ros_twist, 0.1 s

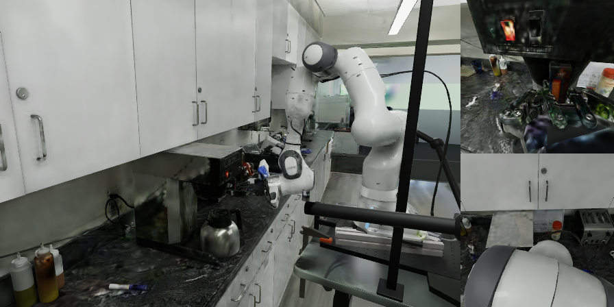R 546 85 276, 91 38 -18, 38 -92 0, 27. Camera -89 1089 699, 52 -83 -22, -85 -53 0

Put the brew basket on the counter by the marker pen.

twist: {linear: {x: -0.057, y: -0.035, z: 0.001}, angular: {x: -0.01, y: 0.00, z: 0.18}}
gripper: {position: 0.000}
